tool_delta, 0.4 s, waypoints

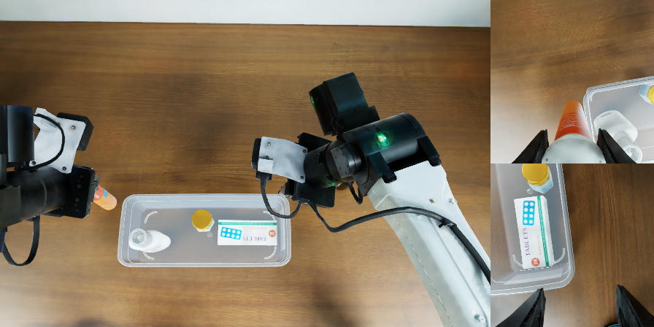R 71 596 155, -41 91 5, 13 0 99, 46. L -249 547 139, 5 94 35, 99 1 -15, 33. Camera 790, 0 96 29, 100 0 0

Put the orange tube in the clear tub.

R452516475497499505501 L506537478493507514489
